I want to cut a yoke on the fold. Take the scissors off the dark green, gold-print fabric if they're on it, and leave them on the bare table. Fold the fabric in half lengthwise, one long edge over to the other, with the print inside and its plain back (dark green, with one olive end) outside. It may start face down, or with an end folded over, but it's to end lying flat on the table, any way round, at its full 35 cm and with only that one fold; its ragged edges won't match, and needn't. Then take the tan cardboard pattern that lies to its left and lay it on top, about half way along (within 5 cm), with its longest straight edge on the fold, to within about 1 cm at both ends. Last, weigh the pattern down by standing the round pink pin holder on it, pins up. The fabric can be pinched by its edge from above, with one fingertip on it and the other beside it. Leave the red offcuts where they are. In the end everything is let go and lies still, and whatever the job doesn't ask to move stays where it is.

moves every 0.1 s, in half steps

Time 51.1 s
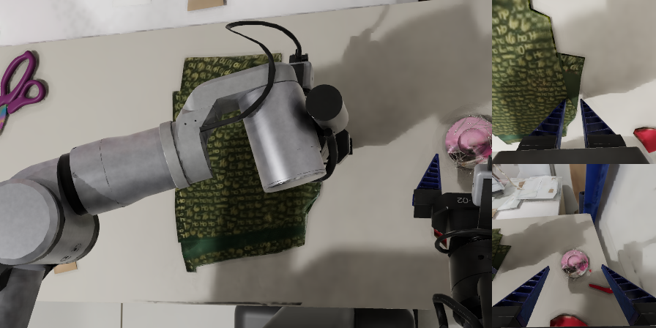C575 R528696260502561579600500497104e528662143 L472709262499600500600501504031e415621240

L500512500
L500512500
L500500500
L500500500
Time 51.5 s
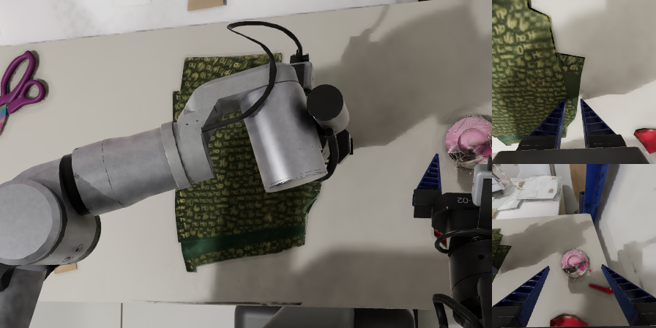C575 R528696260502561579600500497104e528662143 L472710262499600500600501504031e415621240

hold
hold
L500502500500500500469
L500502500500500500469
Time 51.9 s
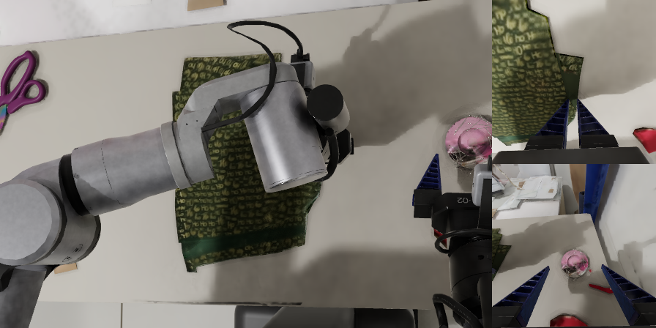C575 R528696260502561579600500497104e528662143 L472709262500600501600500504014e415621240

L498504499500500500483
L496504498499500502491
L498502499499500502491
L498502499500500500491
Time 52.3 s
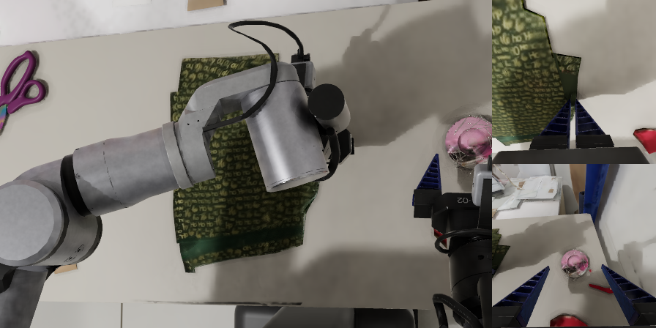C575 R528696260502561579600500497104e528662143 L472710262499600500600501504010e416621240

hold
hold
hold
hold
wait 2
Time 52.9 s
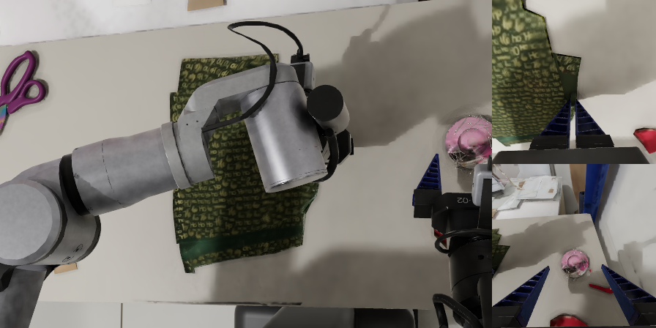C575 R528696260502561579600500497104e528662143 L472710262500600501600500503010e415620240

L496476500502498501491
L491452500503498499491
L486418502506498497491
L478398500508496497491
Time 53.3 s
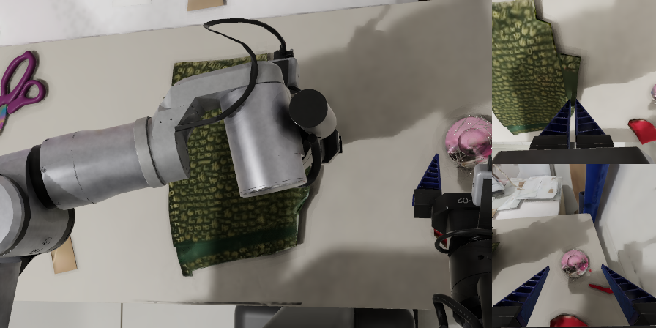C575 R528696260502561579600500497104e528662143 L468698262499600503600500507010e408614243

L463392497508498497491
L453396496507498499491
L434414497507496499491
L423430496505494498491e410472500
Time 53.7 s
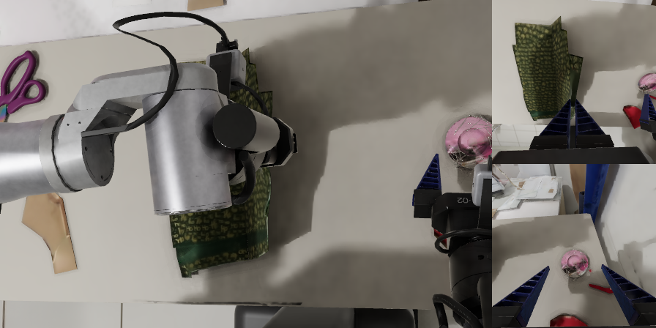C575 R528696260502561579600500497104e528662143 L455679262499600508599500511010e394603245

L422464494503494499491e416492497
L433488495
L437498495501496498491
L441508496
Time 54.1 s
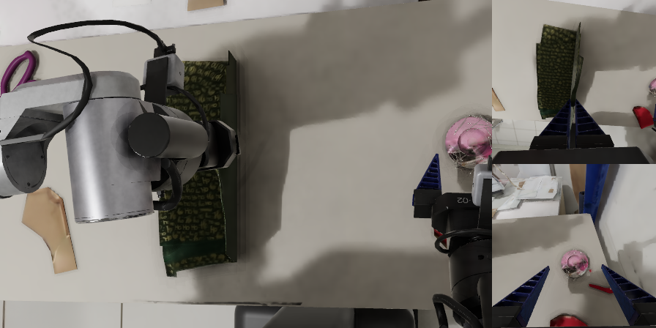C575 R528696260502561579600500497104e528662143 L440677261499600509599499515010e378602243

L439522496499498497491
L440526494498496499491
L442530495
L444532496498496499491
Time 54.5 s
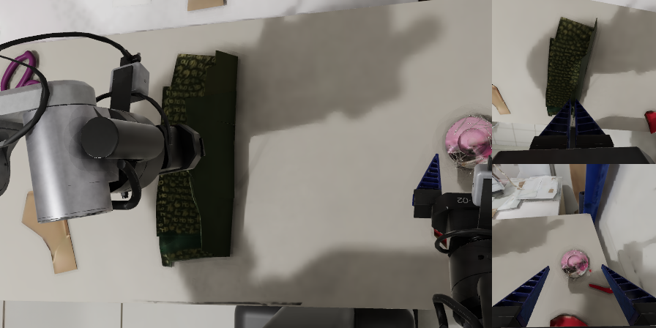C575 R528696260502561579600500497104e528662143 L428682261500600508598498518010e366604240

L440536494
L441546492496496500491
L447554493493496501491
L452554493495496502491e467534481
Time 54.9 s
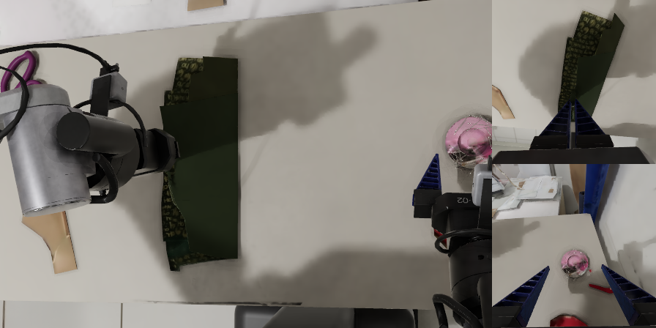C575 R528696260502561579600500497104e528662143 L418691260500600505598499520009e358607236

L461554498496496500492e473538482
L470558498495498497492
L478544502496496498492
L482534500
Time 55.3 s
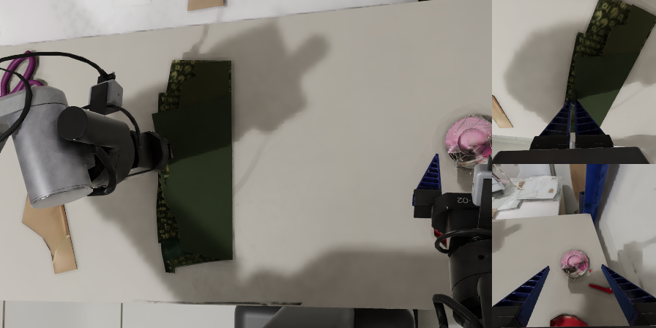C575 R528696260502561579600500497104e528662143 L410703259499600502597500523009e354614233

L489532503498500499492
L493518501496500498515
L501500503500498500515
L499478502501500498513
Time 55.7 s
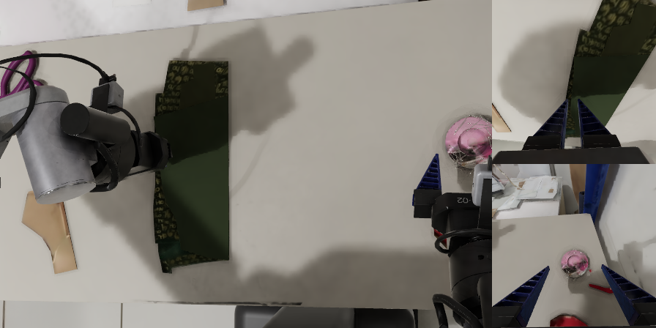C575 R528696260502561579600500497104e528662143 L408705259500600500597500523023e353615232

L495462502
L468460497503504499517
L448466487502506501516
L451476486500506500508
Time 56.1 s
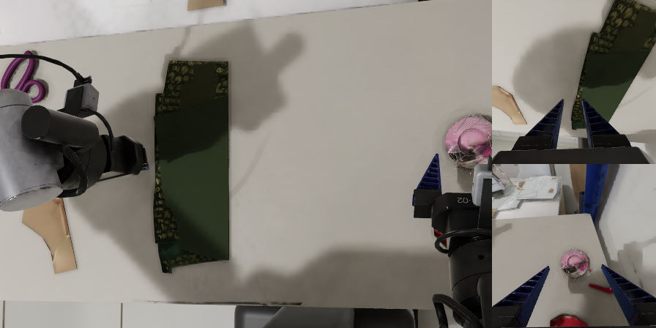C575 R528696260502561579600500497104e528662143 L400699257499600500598501520040e347610228

L451486486501506498519e460490464
L441490483501506498519e456490455
L438492481500506500510
L441496483501506498519
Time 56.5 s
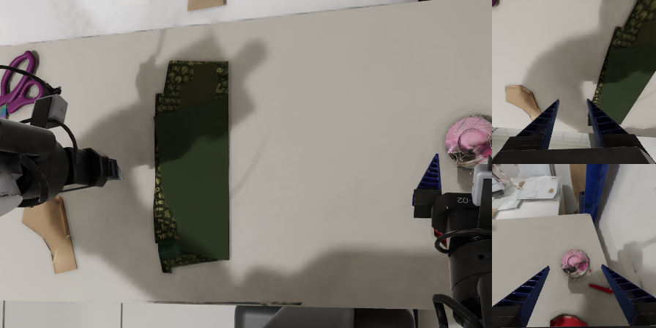C575 R528696260502561579600500497104e528662143 L388697253500600500599500515062e338607219

L439498484501506498518
L438498481500506500509
L439500482502506501518
L438502481501506498518
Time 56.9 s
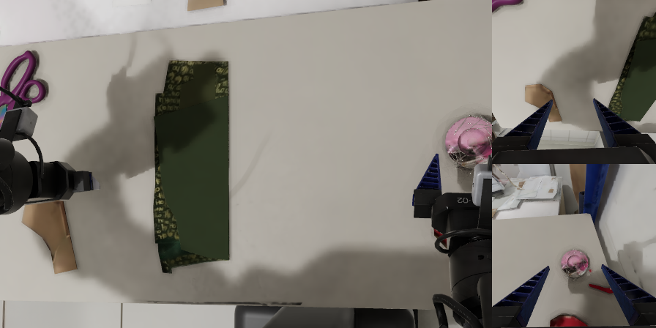C575 R528696260502561579600500497104e528662143 L374698249500600500599500510088e332602210

L438504481501506498509
L437512483500506500511
L441518483500506500510
L447518486500504500505
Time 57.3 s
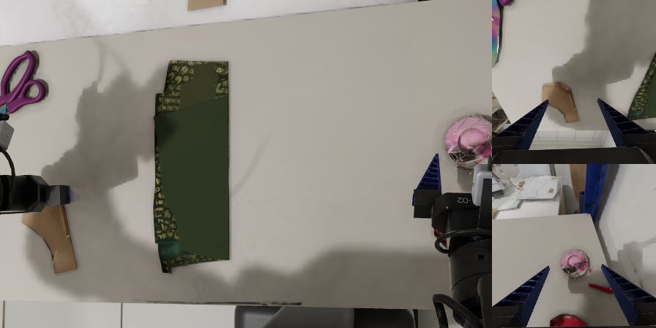C575 R528696260502561579600500497104e528662143 L361701245500600500600500505102e328599202

L463510492
L473512495502502501500
L477514497
L479514496
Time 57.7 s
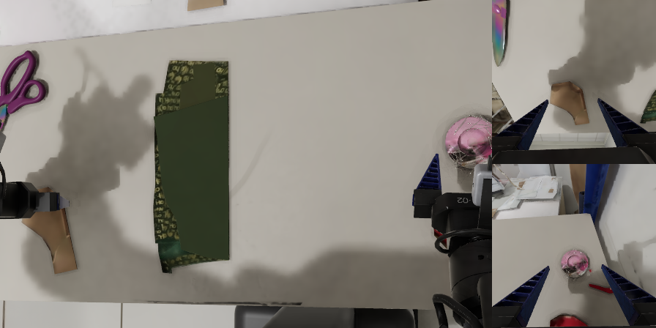C575 R528696260502561579600500497104e528662143 L355704243500600500600500504102e328598199

L483512498500502500500
L487508500
L488506501
L490504502
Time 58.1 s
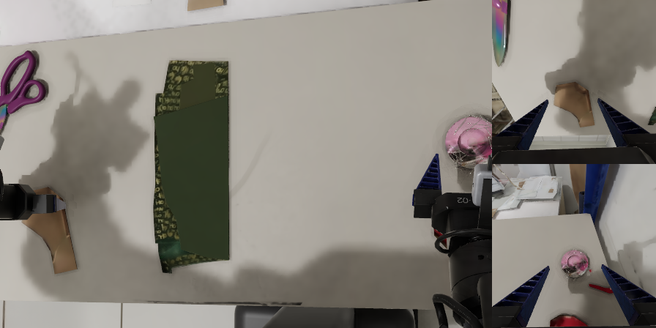C575 R528696260502561579600500497104e528662143 L352706242500600499600500503102e327598198

L491504500503502499500
L493504501
L493506501
L496504503
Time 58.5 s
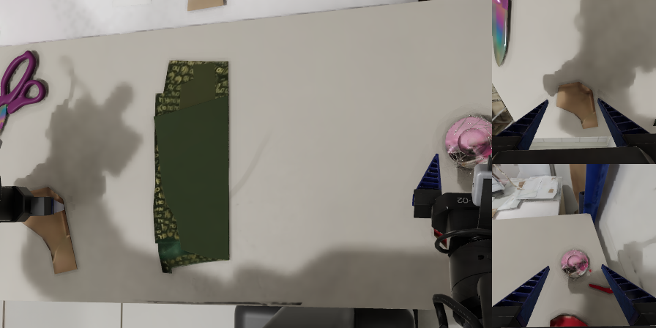C575 R528696260502561579600500497104e528662143 L351707242500600500600500502102e327598198

hold
L500498504
L500498504
L500498504
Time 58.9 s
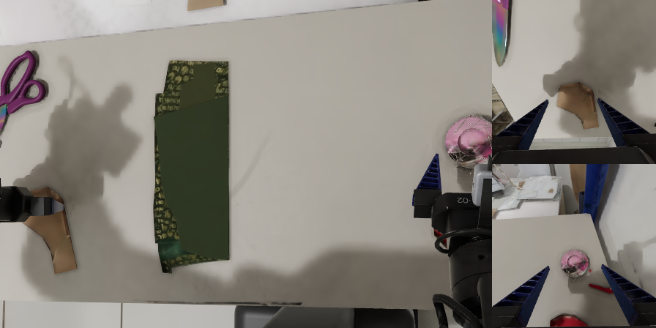C575 R528696260502561579600500497104e528662143 L351707242500600500600500502102e327598198

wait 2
L503502499
L505506498
L505508494
L505510494
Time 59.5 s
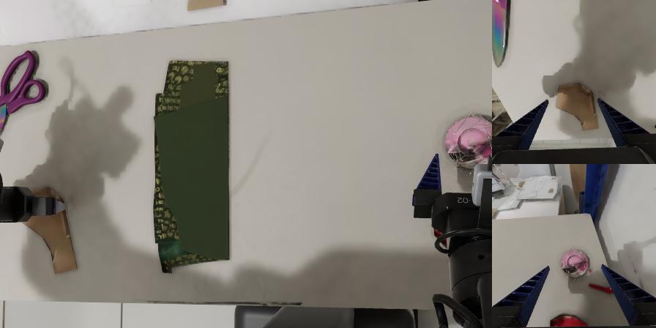C575 R528696260502561579600500497104e528662143 L351708242500600501600500502102e327598198

L503512495
L502510496
L501510498
L500510500
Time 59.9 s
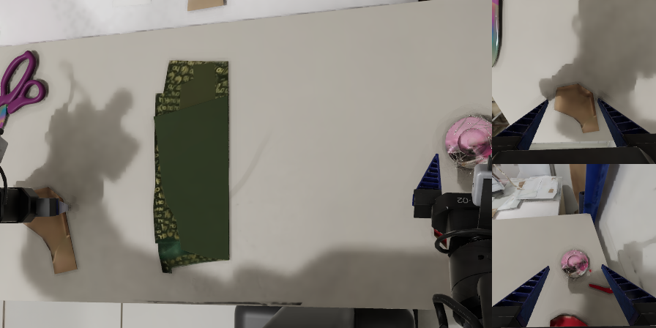C575 R528696260502561579600500497104e528662143 L351710241500600501600500502102e327599198

L499510497
L499510497
L500500500
hold
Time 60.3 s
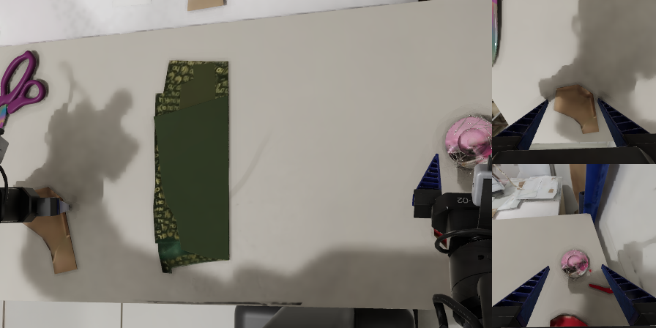C575 R528696260502561579600500497104e528662143 L351710241500600501600500502102e327599198

L500498500
hold
L501500498500500500460
L501500498500500500460
L501500498500500500460
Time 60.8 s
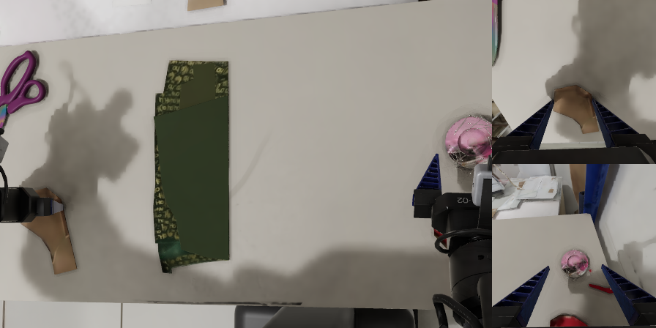C575 R528696260502561579600500497104e528662143 L352710241500600501600500502079e327599198

L500500500500500500460
L500500500500500500460
L500500500500500500460
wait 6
R499520511 L506480501
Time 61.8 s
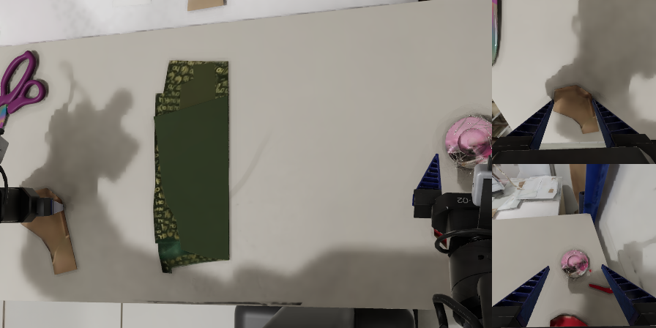C575 R529697261502561579600500497104e528663143 L352709241500600500600500502079e327599198

R500538522 L513462505
R499546524 L535456516500504500490
R500544522 L552460520500508500490
R499538520 L554466521501508498490
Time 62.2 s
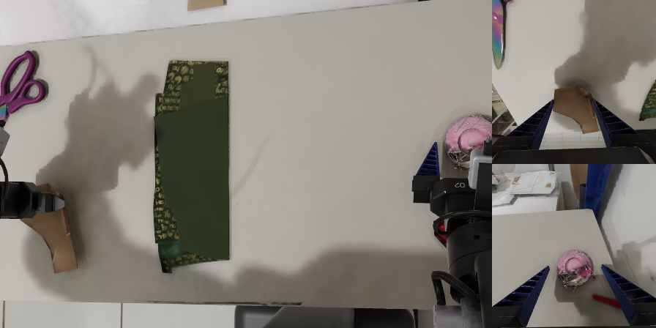C575 R529705265502561579600500497104e526665146 L359701244500600500600500499079e328598200

R500526513 L556476522501506498490
R499518506e511498506 L564484524500506500490
R500516504e512496504 L562486523500508500490
R499510502498500499475 L561492525503508499490
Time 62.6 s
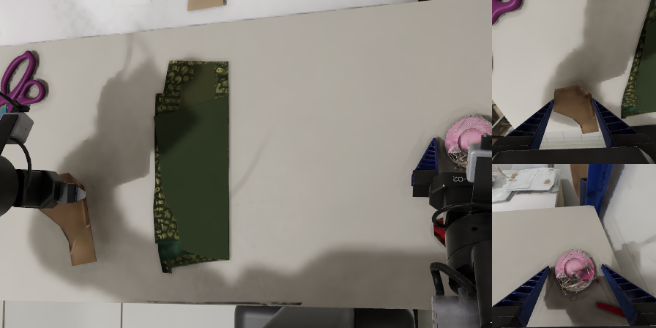C575 R529709267502562579600500497098e527665148 L371698248500600500600500495079e331602208

R499502502498500499475 L565496527503508499490
R499500502500500500486 L562498523500508500490
R497500501502500501477 L560498524500506500490e529538544
R498500499500500500478 L563500526500506500490e533540544
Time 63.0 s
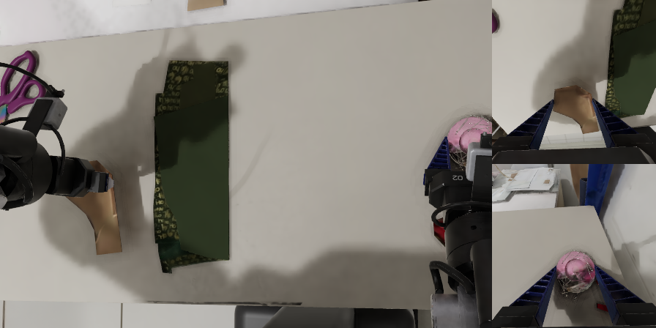C575 R529709267502561579600500497072e527665148 L384698253500600500599500490079e337608217

R499502497500500500486 L561502522
R500502500500500500473 L560500524500506500490
R500502500500500500473e512496499 L563500526500508500490
R500502500500500500473e512494499 L560500524
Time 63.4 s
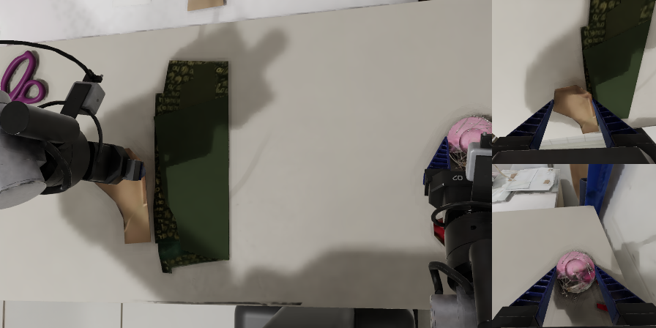C575 R529709267503561579600500497072e528665148 L397698258500600500599500486079e345613226

R498494499 L557502525500504500490
R501488498 L563502526500506500490
R500484500 L560502524500506500490
R491472504503496499490 L558506523502506501490
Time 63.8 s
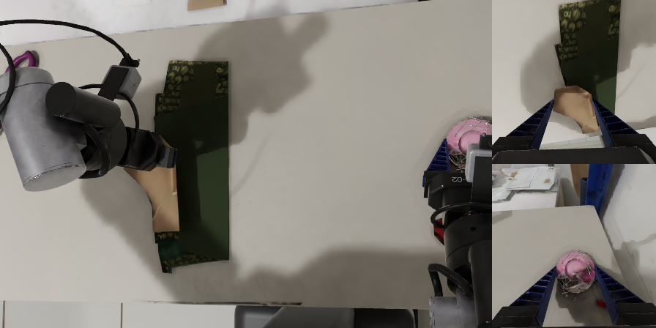C575 R528708266502562578600500497072e529665148 L409699262501600500598499482079e354616233

R478464504503492499490 L560510524501506503490
R477464506502492501490 L557510521499506502490e557528525
R461474507502490501490 L555516524500506500490e555530520
R450480506503486499490 L559524521498506499490
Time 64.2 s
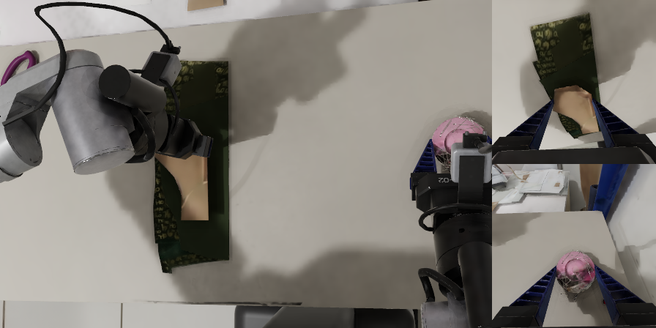C575 R521703267497562578600500504072e531664149 L423702267500600500597500477079e367622239

R457486505503488499490 L544520519
R453486505502486501490 L518508509
R439486504502482501490 L503502504
R432484505503480499490
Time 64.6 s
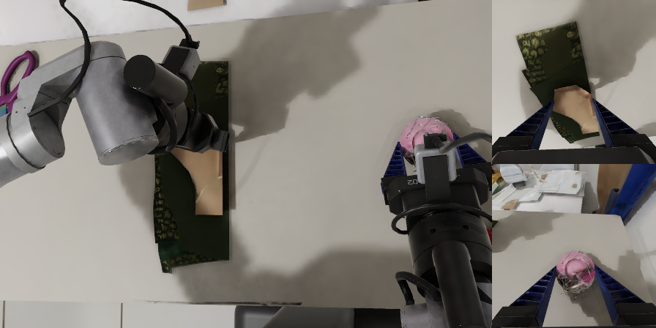C575 R510701267488562577599500516072e531665151 L426704269500600499597500476079e372623240

R433484503503480499490
R432482505502480501490
R433484503502480501490
R460486504502488501490
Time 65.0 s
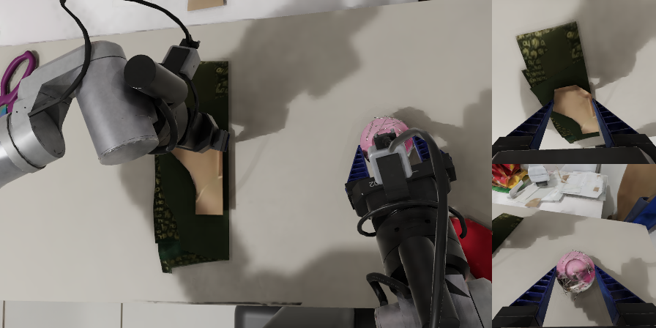C575 R497699267477562575596500529072e531666155 L426704269500600500597500476079e372623240

R465490502502490501490
R460488504503488499490e493508517
R458488503502488501490
R476490503
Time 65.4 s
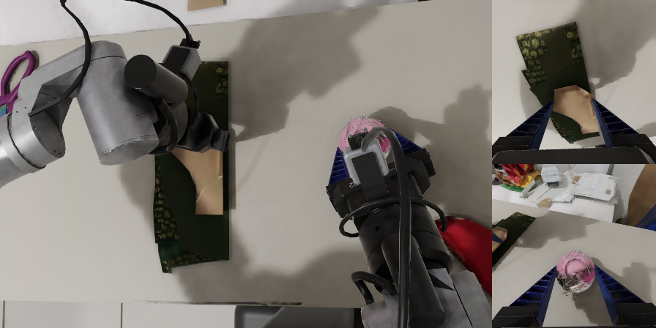C575 R490698267472562573593500536072e530667158 L427704269500600500597500476079e372623240

R481492502502496501490
R478492502501494498490
R478490504503494499490
R482490504502496501490
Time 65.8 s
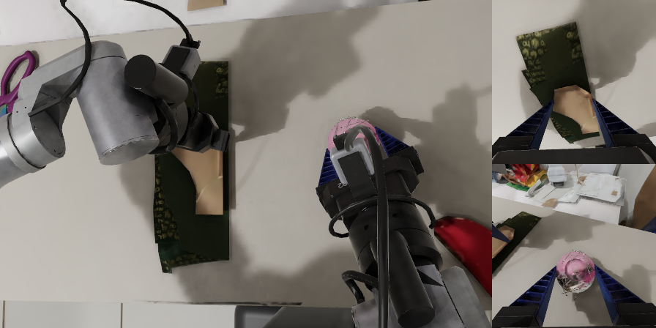C575 R486698267469562572592500539072e530668160 L427704269500600500597500476079e372623240

R486492502502496501490
R487492503
R487492503502496501490
R487492503
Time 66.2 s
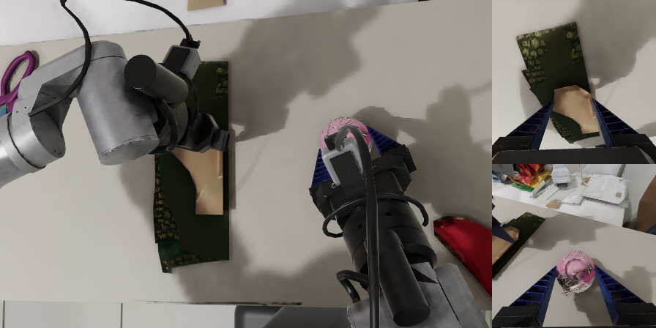C575 R484697267467562571591500542072e530669161 L427704269500600500597500476079e372623240

R490494502
R494494503
R496494503
R499496502
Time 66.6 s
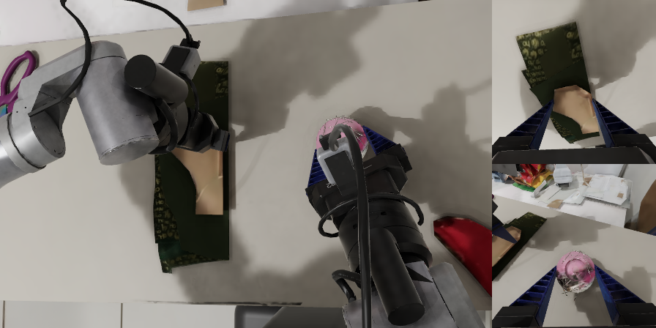C575 R483697267467562571591500542072e529669162 L427704269500600500597500476079e372623240

R499496502
R501496503
R501496503
R501496503
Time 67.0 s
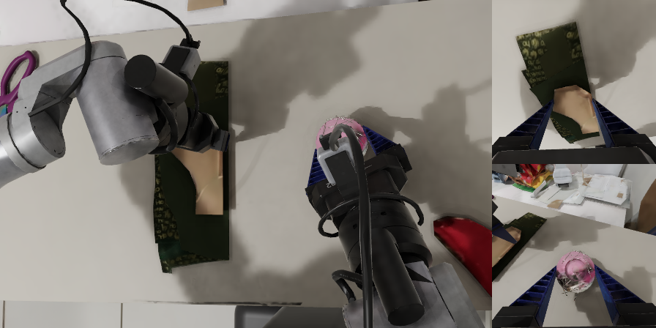C575 R482697267467562571591500542072e529669162 L427704269500600500597500476079e372623240

hold
hold
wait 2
L500512500
L501526498
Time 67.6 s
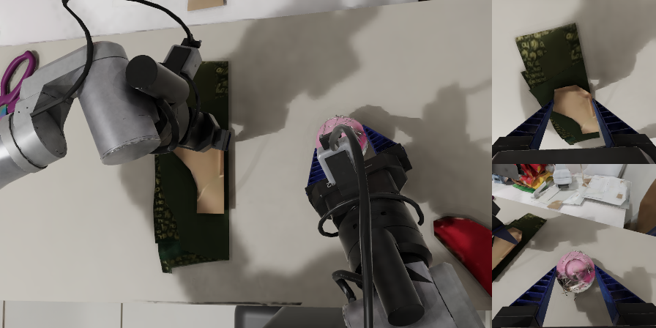C575 R483697267467562572591500542072e530669162 L427706269500600500597500476079e373624240

L500522496
L499510497
L500502500500500500514
L499502497500500500513
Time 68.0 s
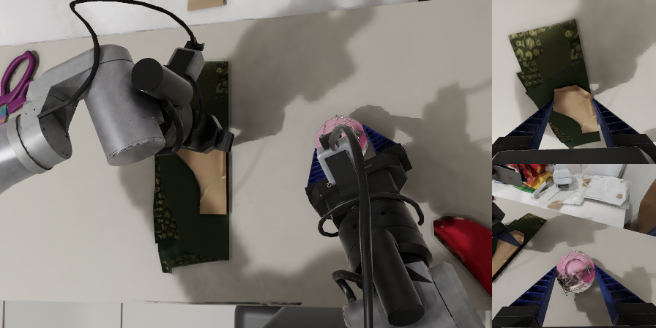C575 R483697267467562572591500542072e530669162 L427707269500600500597500476085e373625240

L499484497500500500516
L499466497500500500507
R479500498500492500490 L477454501500500500507
R458502498500486500490 L454454498500500500505
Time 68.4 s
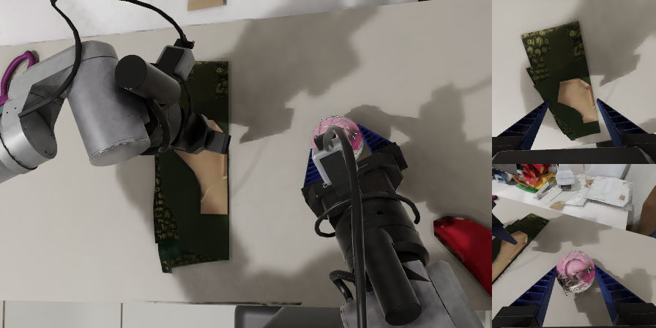C575 R480696268465561571589500545072e530669163 L423701269500600499597500476099e369622240

R461504498500488500490 L454464498
R452504498498486499490 L452472493
R436504498498482499490 L439476491
R428504499499480502490 L436476494
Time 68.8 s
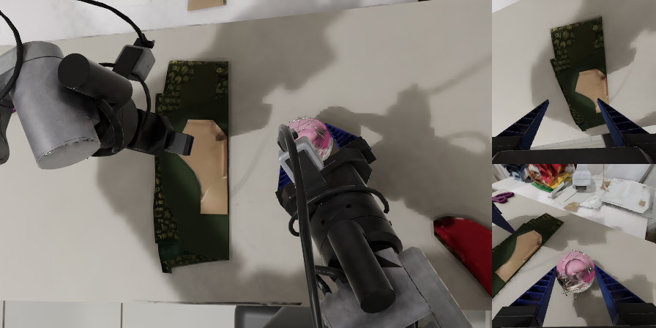C575 R468697267457561566583500555072e528670169 L412695268500600500597500476100e359617236

R429506497499480502490 L437476495
R428506496500478500490 L434474493
R429506497498480499490 L434476493
R429506497498480499490 L437476492
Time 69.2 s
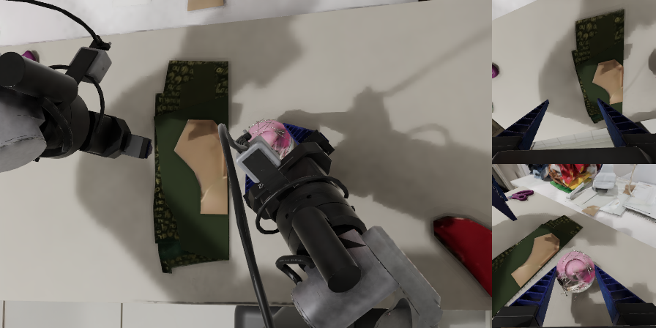C575 R454697267447561559574499567072e525672177 L398690267500600500597500476100e349612230

R428506496500478500490 L436476494
R429508497500480500490 L437476495
R431512498497480501490 L440476494
R429516497497478501490e489496551 L440476494
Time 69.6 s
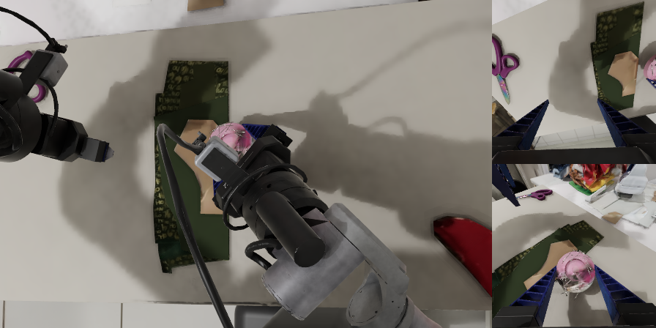C575 R439699266439561550563500578072e520672185 L385685266500600500597500475100e342608223

R433518499500480500490e492492550 L442478495
R437528496500480500490 L468488497
R438536497498480499490 L494496499
R462532499498488499490
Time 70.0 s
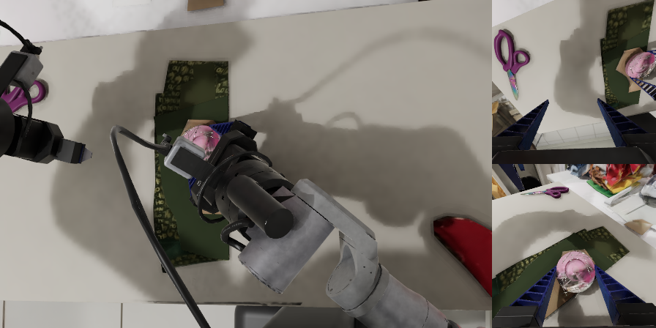C575 R426704266433561541552500585072e518671193 L379683265500600500597500476100e339606220

R485526499
R496516498498498499514e512494511
R499506497e515492515
R500500500500500500519
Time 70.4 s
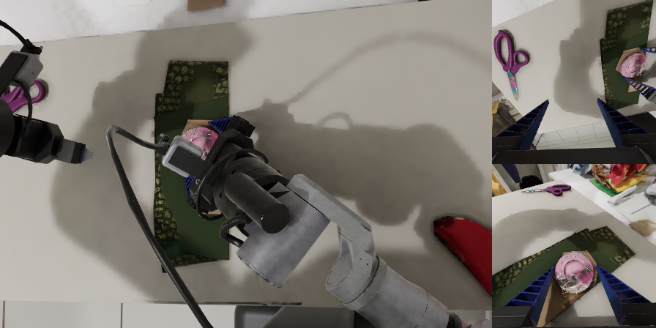C575 R425706267432561540551500586083e519670195 L379683265500600500597500476100e339606220

R500500496500500500510
R501474498500500500508
R501456498
R500464500e509490522
